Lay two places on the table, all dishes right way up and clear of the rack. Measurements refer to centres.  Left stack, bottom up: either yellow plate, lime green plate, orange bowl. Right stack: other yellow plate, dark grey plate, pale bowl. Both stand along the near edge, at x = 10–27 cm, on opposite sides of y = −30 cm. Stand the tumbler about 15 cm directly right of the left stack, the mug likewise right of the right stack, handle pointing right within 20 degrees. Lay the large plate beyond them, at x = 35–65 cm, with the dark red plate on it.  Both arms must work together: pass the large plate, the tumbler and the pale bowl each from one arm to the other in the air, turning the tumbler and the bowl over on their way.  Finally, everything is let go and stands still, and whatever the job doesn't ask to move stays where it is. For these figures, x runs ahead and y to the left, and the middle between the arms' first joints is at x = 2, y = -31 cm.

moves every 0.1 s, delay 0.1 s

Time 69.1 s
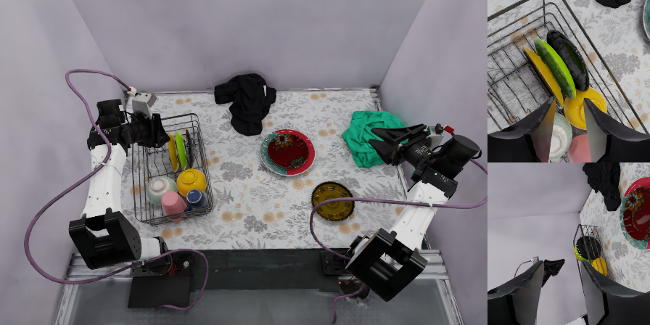C560 R588663369454517587512598488042 L431683384538561569592476470032

L493532498475485478500
L497531496477488480500
L503531495479491481500
L506530496481494483500
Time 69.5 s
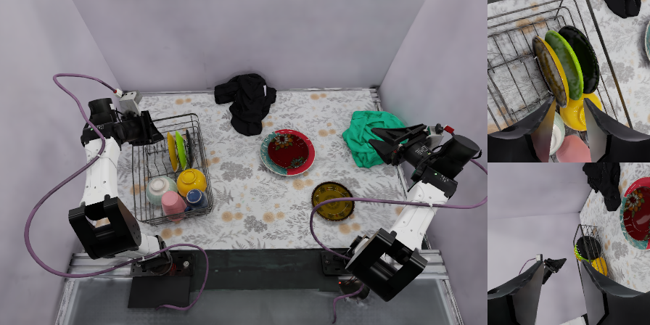C560 R588663369454517587512598488042 L425686386536564568592464486032

L509531496482495484500
L509531497484496486500
L508530497485496487500
L507530498485496487500
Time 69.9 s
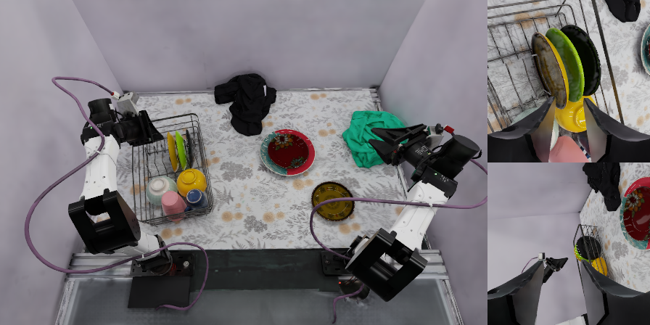C560 R588663369454517587512598488042 L425688388536564568590458492032

L507533496484496487500
L508532495484497488500
L509530493486499489500
L509528491486500490500
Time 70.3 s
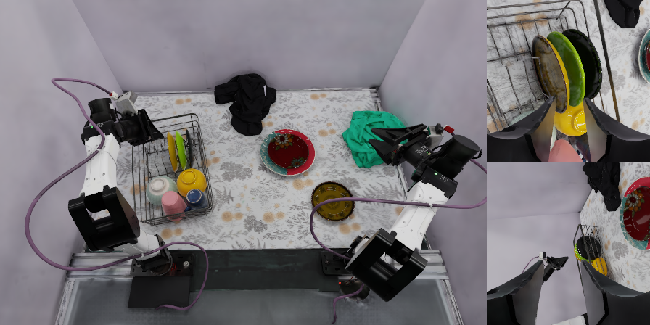C560 R588663369454517587512598488042 L425689389536564568589455496032

L509528491486500491500
L509529490486500490500
L510529490486500490500
L509527490487500491500
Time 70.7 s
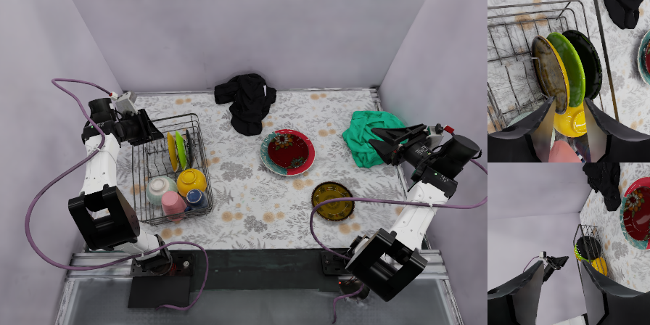C560 R588663369454517587512598488042 L425691390537565566588453497032

L508521489489500493500
L506513490493501496500
L504505493496501498500
L502501497
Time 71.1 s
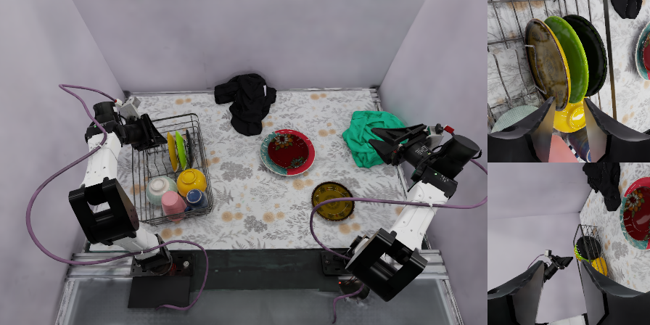C560 R588663369454517587512598488042 L427696387541569560585448502032

hold
hold
hold
hold
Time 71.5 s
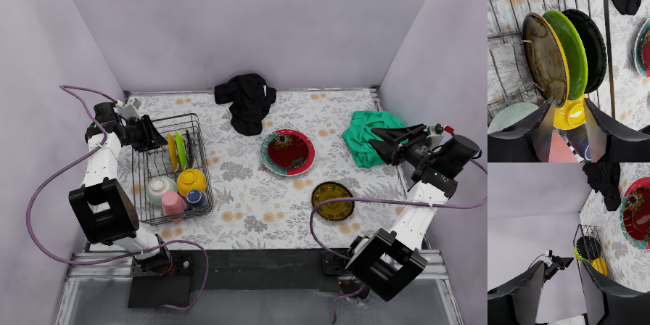C560 R588663369454517587512598488042 L427696386542569559585447502032

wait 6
L503504503502501499500
L506509505502501497500
L509513507502501497500
L511515507501501497500
L511513507501501497500
L510508506
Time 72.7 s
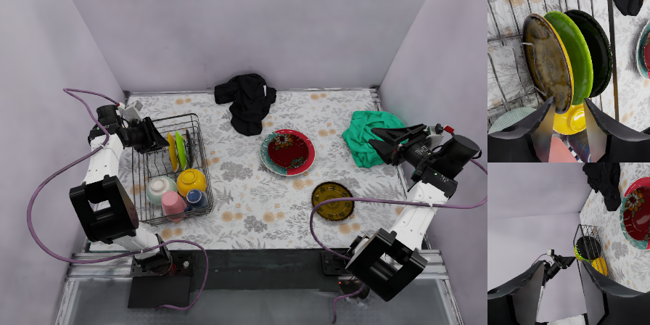C560 R588663369454517587512598488042 L428700388543568559584446501032

L509507505502500498489
L509507505501500498489
L510508504501500498491
L510508505
